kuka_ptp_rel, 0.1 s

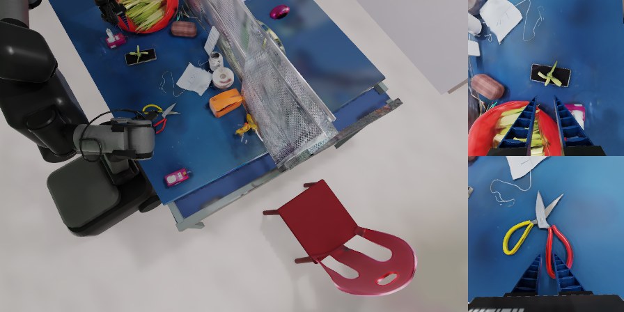R joints 89 -159 -47 -141 4 57 46, 269 -129 91, 44 30 -85, 19 -95 -23, 21. L joints -56 85 -44 -88 -71 -79 -8, 403 335 255, 10 -33 -94, -98 11 -14, 31. Camera 333 -798 1320, 15 24 -96, 84 -54 0

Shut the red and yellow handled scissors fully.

R: PTP_REL {A1 0.08, A2 0.07, A3 -0.03, A4 0.04, A5 0.05, A6 -0.04, A7 -0.04}
R: GRIP(23.0)
L: GRIP(31.9)
